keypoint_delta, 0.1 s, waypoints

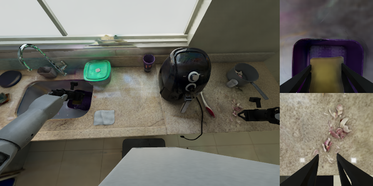R 671 676 154, -1 96 26, 100 1 2, 41. L -488 810 338, 7 92 39, 99 0 -17, 59. Base. Head 0 65. Camera 736, 1 91 41, 100 -1 0

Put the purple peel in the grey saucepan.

R500505503496501499505501499 L492500506459501507537500493 B500500500 E500500
